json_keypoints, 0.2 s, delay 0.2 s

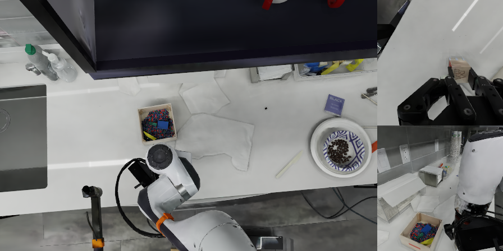R 421 302 52, 0 0 -100, 73 68 0, 29. Camera 346 223 1296, 18 1 -98, 4 -100 0
{"arm": {"points": [420.6, 302.3, 172.0, 403.2, 285.7, 51.9, 438.9, 319.1, 52.1]}}

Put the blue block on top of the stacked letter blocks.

{"arm": {"points": [422.0, 304.0, 182.0, 395.9, 279.3, 62.2, 447.3, 327.4, 61.8]}}
